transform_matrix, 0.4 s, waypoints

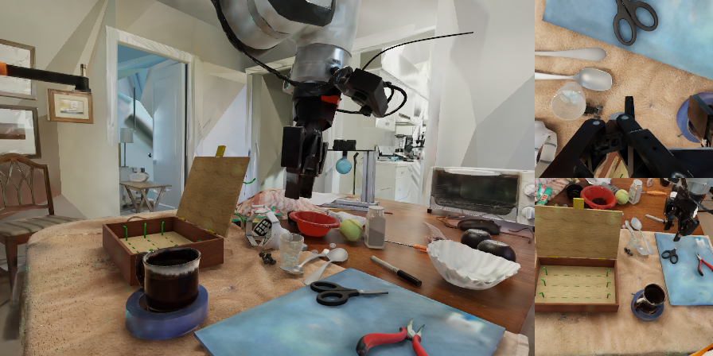R 502 -114 172, -13 5 -99, -94 -33 11, 50. Camera 166 -401 233, 68 73 -9, 74 -68 3
matrix: 0.317 -0.940 -0.128 0.502 -0.944 -0.325 0.051 -0.114 -0.089 0.105 -0.990 0.172; gripper: 0.050

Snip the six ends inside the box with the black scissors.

matrix: 0.666 -0.745 -0.039 0.518 -0.744 -0.667 0.028 -0.159 -0.047 0.011 -0.999 0.111
